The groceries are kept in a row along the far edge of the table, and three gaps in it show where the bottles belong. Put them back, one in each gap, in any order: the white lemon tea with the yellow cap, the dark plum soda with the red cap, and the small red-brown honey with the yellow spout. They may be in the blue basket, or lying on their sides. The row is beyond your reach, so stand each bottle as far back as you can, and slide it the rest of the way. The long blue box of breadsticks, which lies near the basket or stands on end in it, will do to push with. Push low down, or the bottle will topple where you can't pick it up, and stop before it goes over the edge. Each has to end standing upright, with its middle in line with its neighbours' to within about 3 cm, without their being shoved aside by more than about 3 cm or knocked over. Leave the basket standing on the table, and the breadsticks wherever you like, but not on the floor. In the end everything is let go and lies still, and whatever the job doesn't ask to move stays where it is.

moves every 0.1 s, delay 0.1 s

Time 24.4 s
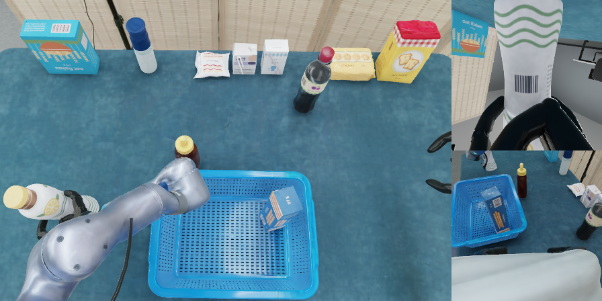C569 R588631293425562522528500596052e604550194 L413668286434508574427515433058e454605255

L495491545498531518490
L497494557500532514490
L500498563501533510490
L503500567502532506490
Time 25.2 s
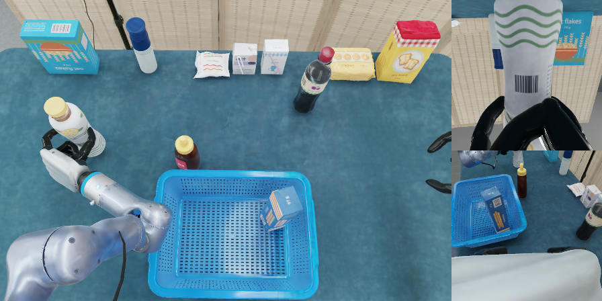C569 R588631293425562522528500596052e604550194 L417671330511499599401499511058e447609254

L506498553502528501490
L506499545501526502490
L507500539500525503490
L503505526499519502490
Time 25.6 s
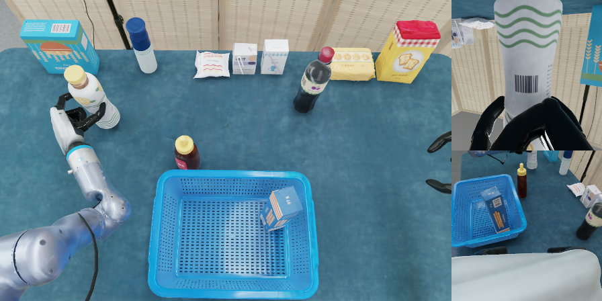C569 R588631293425562522528500596052e604550194 L421673350549499587413500549058e438611253

L501511516499514502490
L499512506500507501490
L498507502501503500490
L498500502
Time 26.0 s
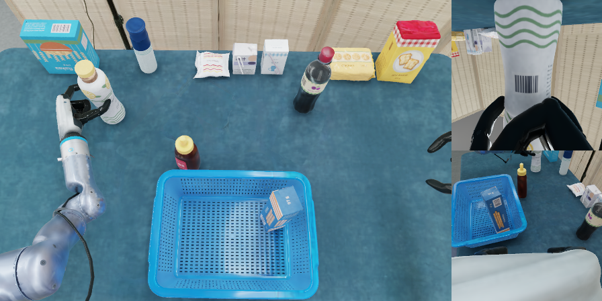C569 R588631293425562522528500596052e604550194 L422678355563501578422500563058e434618249

L498501500
hold
hold
hold
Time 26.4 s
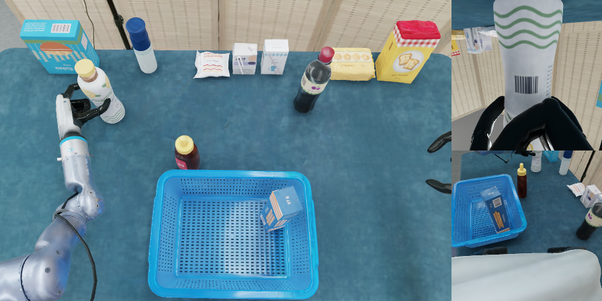C569 R588631293425562522528500596052e604550194 L422678355563500577423499563058e434621247

hold
L499500500500499501540
L499500500500499501540
L500500500500500500530
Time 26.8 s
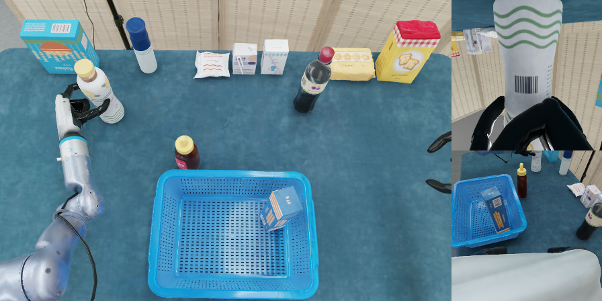C569 R588631293425562522528500596052e604550194 L421679355563501578422499563083e434621247

L501499500500500499507
hold
L501498501
hold
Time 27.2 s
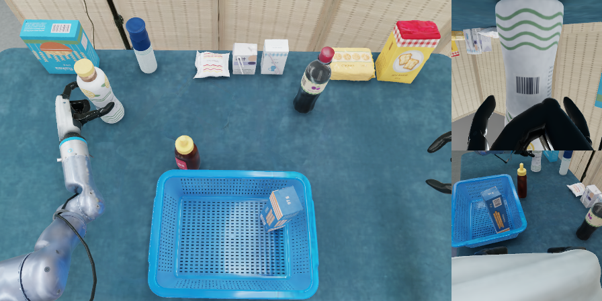C569 R588631293425562522528500596052e604550194 L421679355563500578422499563087e434621248

hold
hold
hold
hold
hold
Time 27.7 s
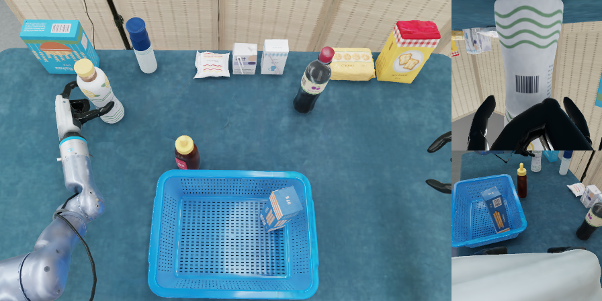C569 R588631293425562522528500596053e604550194 L421678355563500578422499563087e434620248

hold
L498500498
L496499496
L491497491501500501500
L488494486502499502500
L484493480502498503500
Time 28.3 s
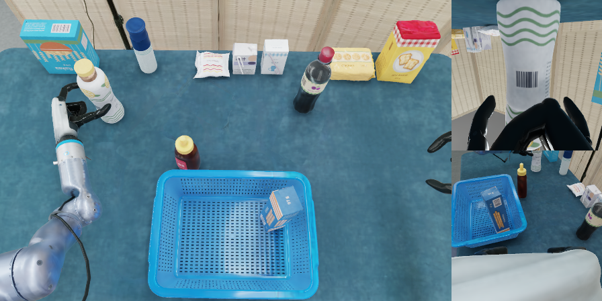C569 R588631293425562522528500596053e604550194 L419678352562499578422499562087e432617249

L483490477502498502500
L489487476501497503500
L497485476500496503500
L513483478500495503500
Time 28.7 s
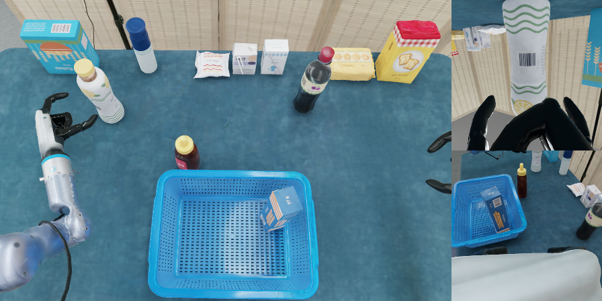C569 R588631293425562522528500596053e604550194 L414674343559500581419496559087e429609252

L523481479499494503500
L542478481497494504500e520474512
L553475482495494506500e528473511
L562475484493495505500
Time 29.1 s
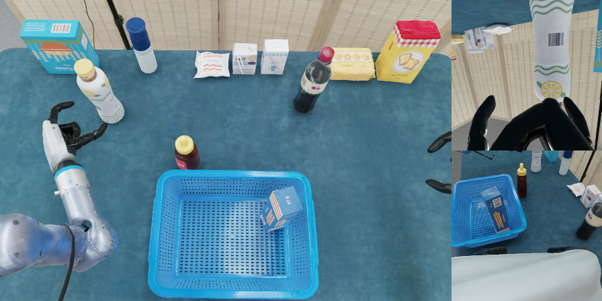C569 R588631293425562522528500596053e604550194 L428666333551509586415492551087e437598257

L563478485491496505500
L564479486490498504500
L564481485489500504500
L564485484488501503500e530481497
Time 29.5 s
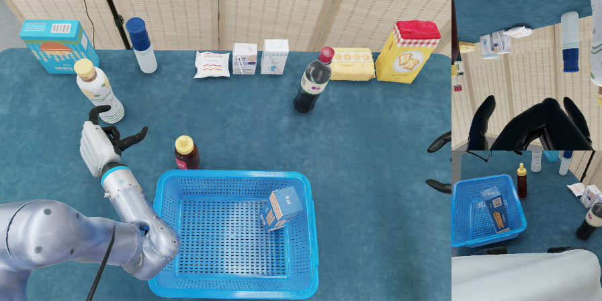C569 R588631293425562522528500596053e604550194 L450659327547524585414492550087e450589258

L564488483487502503500e528485495
L552494485488502502500
L543499487489502501500
L523505493493500501500
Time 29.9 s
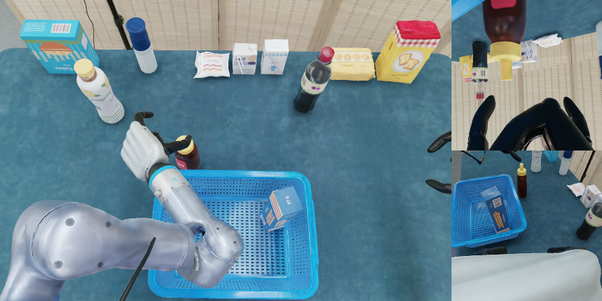C569 R588631293425562522528500596053e604550194 L473655321548541578415497553087e461583256

L511508498496499500500
L501508499
L501503499
hold
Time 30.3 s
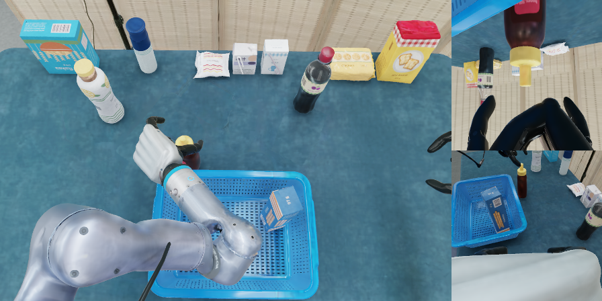C569 R588631293425562522528500596053e604550194 L477657319547546576415499553087e465583255

hold
L501505500500500500484
L501508500500500500484
L500517501500501500492
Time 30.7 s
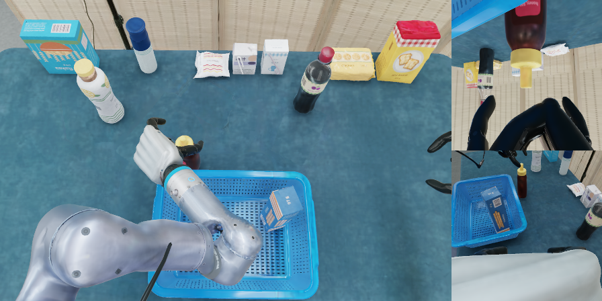C569 R588631293425562522528500596053e604550194 L478658319547546576415499553081e466584255

L499523502
L499526500
L499523500
L499517501
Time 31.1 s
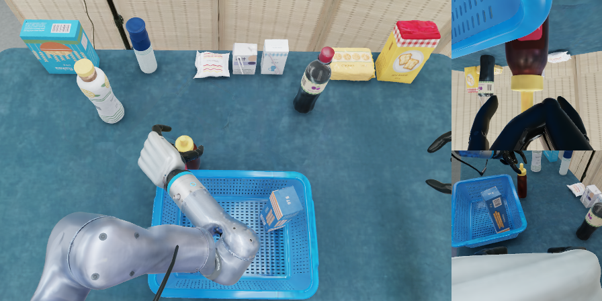C569 R588631293425562522528500596053e604550194 L478667319547546575415499553076e467590254

L499511501
L499506501
L499505500
L499502500
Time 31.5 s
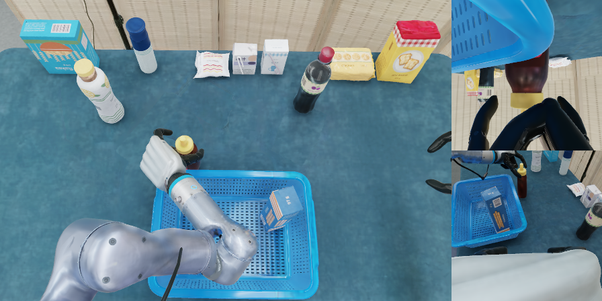C569 R588631293425562522528500596053e604550194 L478671319547546575415499553076e468594254

hold
hold
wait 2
L499500501501500500460
L499500501500500500460
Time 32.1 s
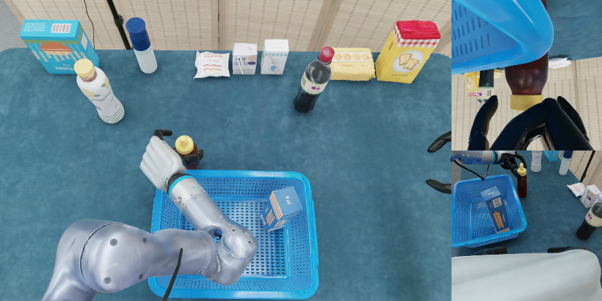C569 R588631293425562522528500596053e604550194 L478671319547545575415499553064e468594254

L500501500500500500460
L500501500500499500467
L500501500500499500467
L500501499500500500467
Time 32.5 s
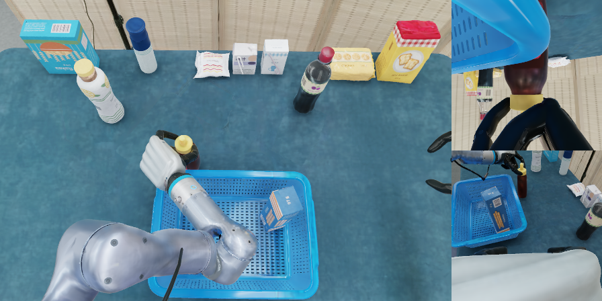C569 R588631293425562522528500596053e604550194 L478671320547545576415499553038e468595254

hold
hold
hold
hold
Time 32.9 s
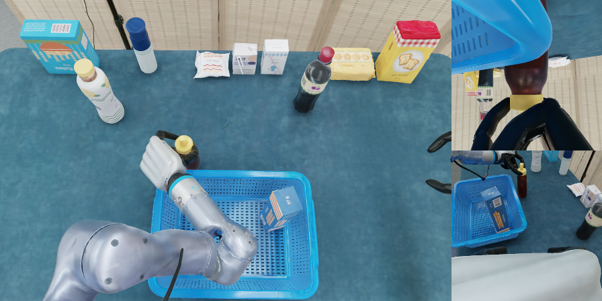C569 R588631293425562522528500596053e604550194 L478671320547545576415499553038e468594254

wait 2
L500498500
L500495500
L500484500
L501473502
L498463518502502500490
L494461532502504500490
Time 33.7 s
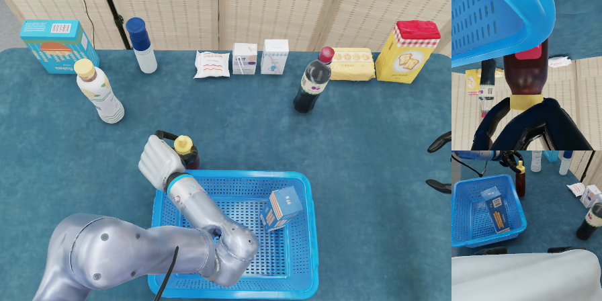C569 R588631293425562522528500596053e604550194 L478667319548547574416501554037e466590255

L489471547503508499490
L486482557503511499490
L483491557502512500490
L484493554503512500490
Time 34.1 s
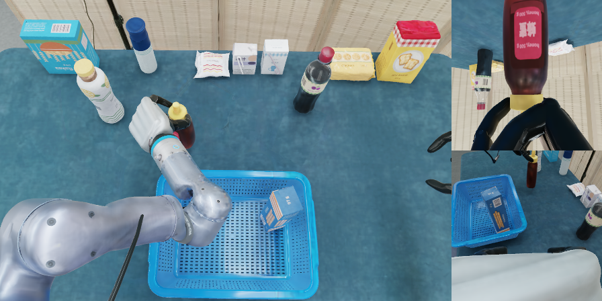C569 R588631293425562522528500596053e604550194 L474660336557547567424501564037e456584258

L485496548503513500490e471510503
L485498543502513500490e473513502
L484500538502512499490
L486501535502512499490
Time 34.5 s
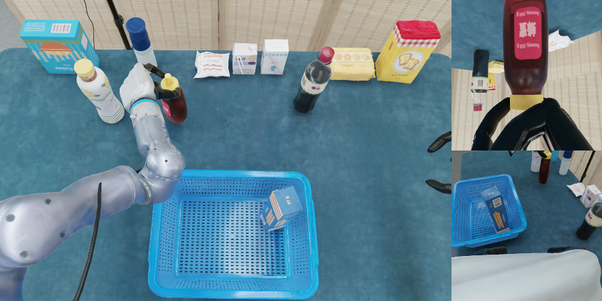C569 R588631293425562522528500596053e604550194 L469661354569547555437501578037e446588259

L487507528502512501490
L488510523502511501490
L492515514501508501490
L495517508501505500490
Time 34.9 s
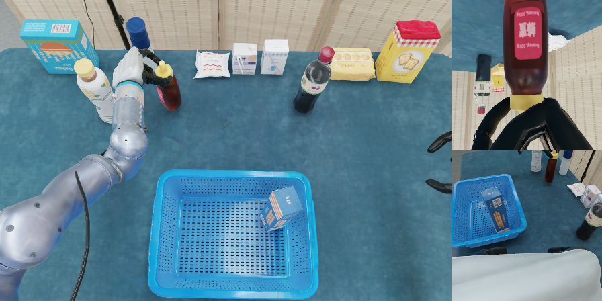C569 R588631293425562522528500596053e604550194 L464666364577546544450500587037e442596258

L499513504
L499508502
L498501503
L499501501
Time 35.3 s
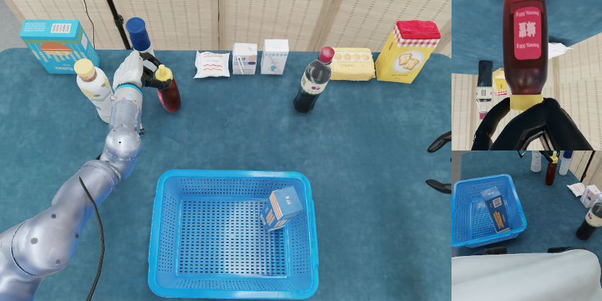C569 R588631293425562522528500596053e604550194 L463671365578546542453500588037e444603257

hold
hold
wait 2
L500501500500499500540
L500501500500499500540
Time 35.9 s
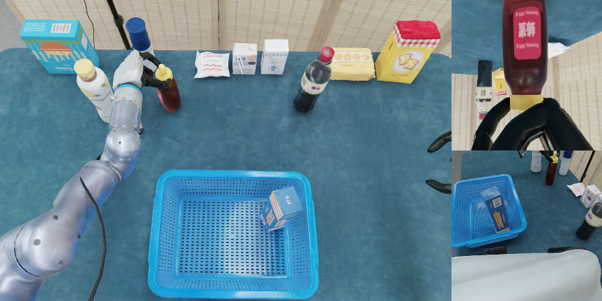C569 R588631293425562522528500596053e604550194 L463671366578546542453499588038e444604256

L500501500500500500537
L501498501500500500514
L500497501500500500507
L500497501
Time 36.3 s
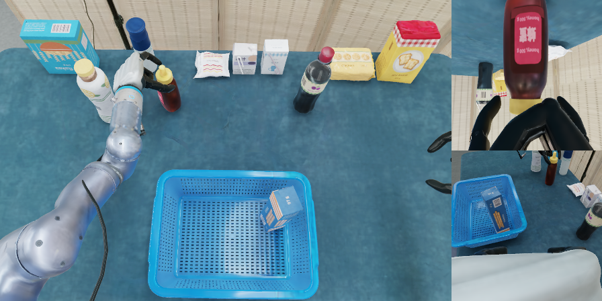C569 R588631293425562522528500596053e604550194 L463672365578546542453500588073e444605256

hold
hold
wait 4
L500497501
L500493501
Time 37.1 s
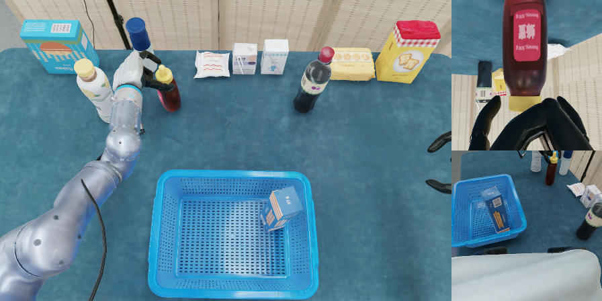C569 R588631293425562522528500596053e604550194 L463671365578546542453500588073e444603257

L500480501
L500469501
L504460498501505502500
L510459492500510503500
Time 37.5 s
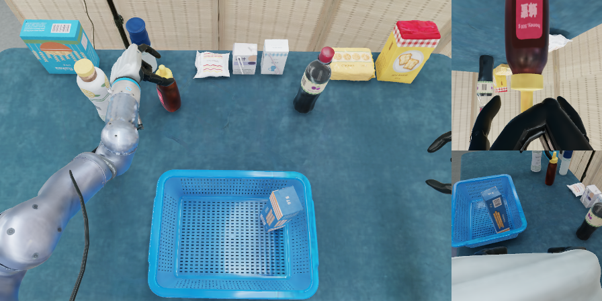C569 R588631293425562522528500596053e604550194 L464663365579546541454500589073e440594258

L523464479498517507500
L532469469497522510500
L541478460497527511500
L543482456498528512500
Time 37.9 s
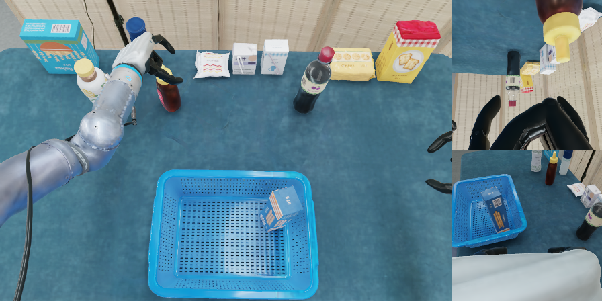C569 R588631293425562522528500596053e604550194 L477649353581557514483499599073e433575257

L544487452499528511500
L545488451500528510500
L542491450501528510500
L543492449502528510500
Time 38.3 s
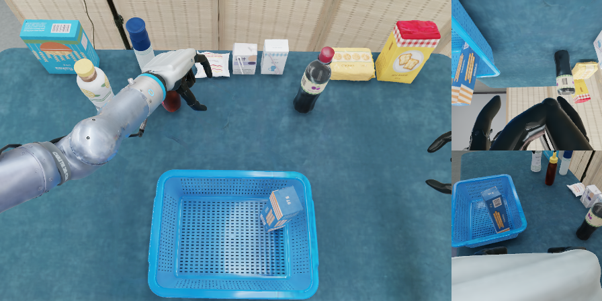C569 R588631293425562522528500596053e604550194 L492645335572568487518500598073e430565254

L542494448503528509500
L542495448503529508500
L540496447504529508500
L540497446505529507500
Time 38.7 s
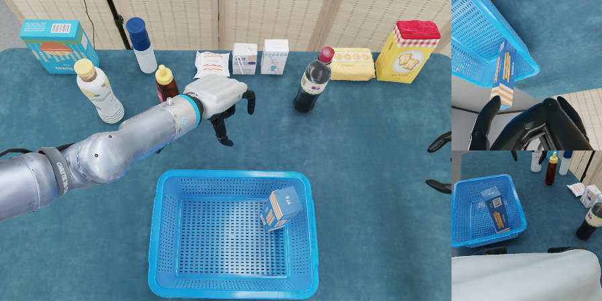C569 R588631293425562522528500596053e604550194 L509643314552577464555501583073e430561253

L539498445507529506500
L538499445507529506500
L532501451506526505500
L527502459506522504500
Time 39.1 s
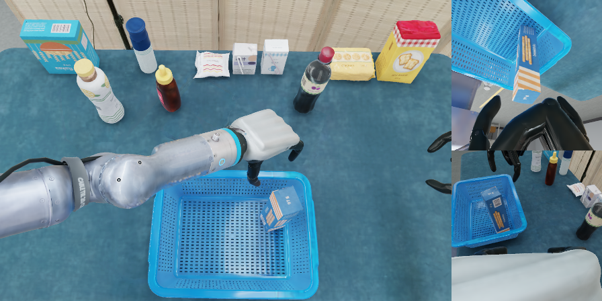C569 R588631293425562522528500596053e604550194 L524642292528585456584501555073e432560253

L515506476504513502500
L508509487502508501500
L501507497
L500503500
